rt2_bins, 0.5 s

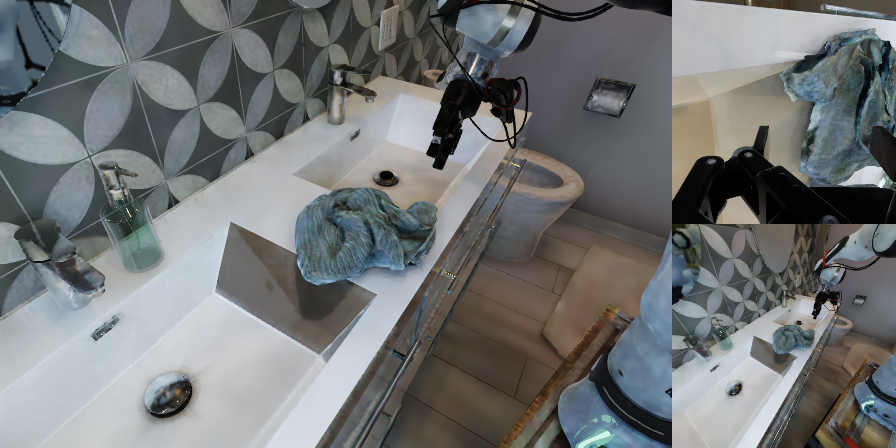R 471 -117 78, -22 68 -70, -20 66 72, 75. Camera 61 493 518, 58 -49 -65, -64 -77 1

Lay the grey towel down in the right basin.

0 116 150 101 126 128 128 29
